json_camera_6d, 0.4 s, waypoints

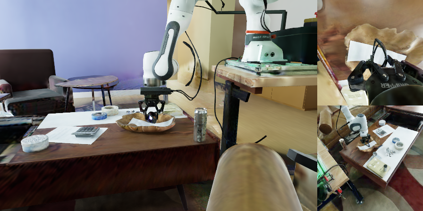R -37 66 1221, -1 97 24, -100 1 -7, 56. Camera 429, -1 -97 -25
{"arm": {"position": [-0.037, 0.066, 1.221], "rotation": [0.067, 0.240, -0.968, -0.998, 0.010, -0.067], "gripper": 0.056}}

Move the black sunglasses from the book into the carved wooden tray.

{"arm": {"position": [-0.043, 0.091, 1.229], "rotation": [0.072, 0.248, -0.966, -0.997, 0.028, -0.067], "gripper": 0.016}}
